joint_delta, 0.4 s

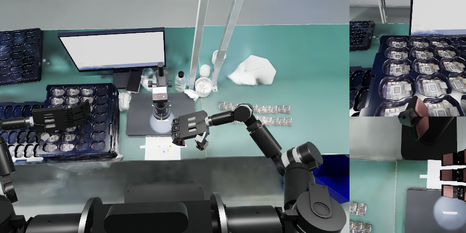R joints 147 -70 -141 -68 105 69 -62, 373 -166 222, -79 30 -54, 62 45 -65, 74, tips -31 89 163, -12 167 191, -17 191 168, -15 210 139. L joints 48 54 89 60 81 100 121, 532 500 206, -23 -28 -93, -82 57 3, 117, tips -31 -92 164, 52 -216 210, 49 -244 186, 47 -261 153. Camera 60 -48 1466, 34 -2 -94, -4 -100 1

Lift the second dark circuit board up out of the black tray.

Rt500500500i500500500m500500500r500500500 L501501501495501499507499t500500500i501500500
